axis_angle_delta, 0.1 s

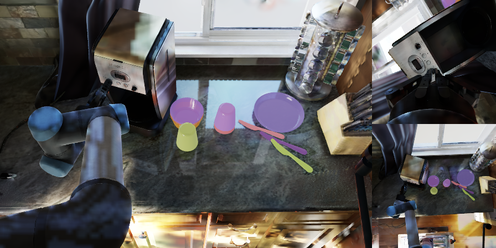R 591 155 242, 95 -30 0, 15 47 -87, 9. Camera -85 -101 997, 58 1 -81, 2 -100 0

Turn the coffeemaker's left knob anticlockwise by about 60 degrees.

position: 0.0 0.1 0.0; rotation: -0.92 0.39 0.00 2.9; gripper: 0.0
